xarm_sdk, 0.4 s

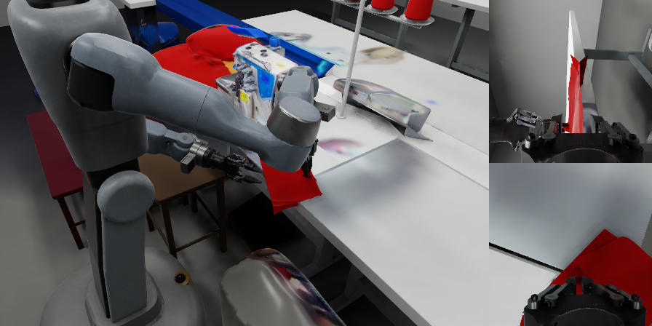R 522 -219 26, 9 -14 -99, -94 -35 -4, 9. L 397 -135 11, 49 -87 -4, -4 2 -100, 40. Camera -109 -857 751, 42 67 -61, 85 -53 0
right.set_servo_cartesian([521.8, -219.2, 26.5, -177.9, -9.4, -70.0])
right.set_gripper_position(73)
left.set_servo_cartesian([397.5, -134.8, 10.9, -92.1, -1.6, -150.5])
left.set_gripper_position(330)

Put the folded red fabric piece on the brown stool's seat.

right.set_servo_cartesian([521.9, -219.3, 26.6, -178.1, -9.4, -70.0])
right.set_gripper_position(0)
left.set_servo_cartesian([412.7, -158.9, 7.4, -92.4, -1.6, -150.5])
left.set_gripper_position(331)
